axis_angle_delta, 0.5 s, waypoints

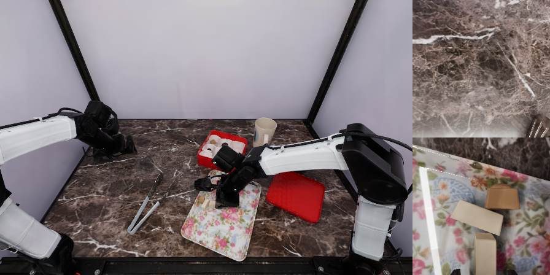R 206 -34 37, 4 38 -92, 99 -11 0, 34. L 347 322 123, 39 -19 -90, 13 -96 26, 95. Camera -171 11 658, 76 0 -65, 0 -100 0

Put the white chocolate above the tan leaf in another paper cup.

right position: 0.3 1.0 -1.0; rotation: 0.82 -0.37 -0.44 1.3; gripper: 3.4
left position: 0.0 0.0 0.0
